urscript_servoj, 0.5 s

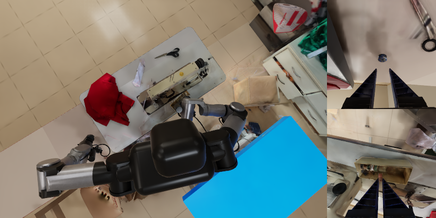R joints -32 -48 52 -135 -27 98 132, 284 -164 70, 26 -9 -96, -50 84 -21, 11. L joints -28 98 -99 -104 -23 27 110, 173 575 1, 31 27 -91, -65 76 0, 35. Camera 145 2 1131, 10 -3 -99, -22 -98 1
servoj([-0.5532, -0.8444, 0.9142, -2.3522, -0.4630, 1.7101, 2.2967]) # right
rq_move(229) # right
servoj([-0.4964, 1.7114, -1.7311, -1.8229, -0.3996, 0.4764, 1.9229]) # left
rq_move(169) # left

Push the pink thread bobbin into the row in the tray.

servoj([-0.5456, -0.7863, 1.0472, -2.2415, -0.2911, 1.6832, 2.3083]) # right
rq_move(238) # right
rq_move(170) # left
